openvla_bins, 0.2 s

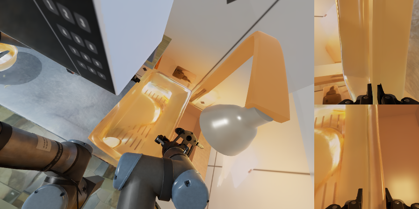R 48 169 534, -6 -3 100, 81 58 7, 33. L -113 -136 646, 77 52 36, -54 24 81, 11. Camera 772, 27 -49 -83

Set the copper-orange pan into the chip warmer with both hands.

136 132 128 129 126 127 1 133 134 126 128 126 126 1
